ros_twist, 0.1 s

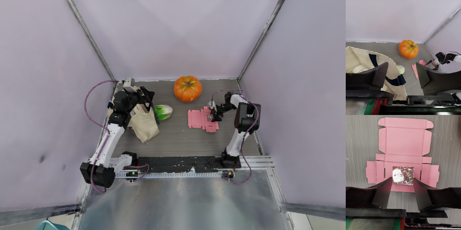R 334 -264 36, -1 68 -73, 100 2 0, 64. L 347 184 326, 91 -40 -13, -33 -87 37, 88. Camera -170 16 951, 50 2 -87, -1 -100 -3

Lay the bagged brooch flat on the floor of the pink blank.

right_twist: {linear: {x: -0.002, y: 0.000, z: -0.031}, angular: {x: 0.00, y: 0.00, z: 0.00}}
right_gripper: {position: 0.052}
left_twist: {linear: {x: 0.000, y: 0.000, z: 0.000}, angular: {x: 0.00, y: 0.00, z: 0.00}}
left_gripper: {position: 0.088}
